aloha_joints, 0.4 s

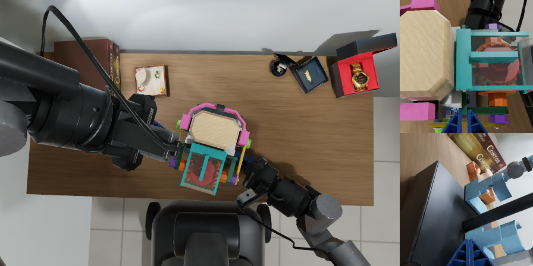R joints 10 -38 32 -97 -138 26 83, 287 -51 72, 56 79 -26, 54 -10 84, 0. L joints -57 59 -22 -110 112 90 134, 306 76 353, -15 -63 -76, -97 25 -1, 5. Camera 292 5 858, 6 4 -100, 1 -100 -4
[-0.991, 1.037, -0.379, -1.928, 1.954, 1.567, 2.343, 0.05, 0.176, -0.655, 0.556, -1.689, -2.411, 0.455, 1.452, 0.00]

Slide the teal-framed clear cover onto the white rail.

[-0.991, 1.037, -0.379, -1.928, 1.954, 1.567, 2.343, 0.04, 0.122, -0.656, 0.551, -1.642, -2.422, 0.472, 1.474, 0.00]
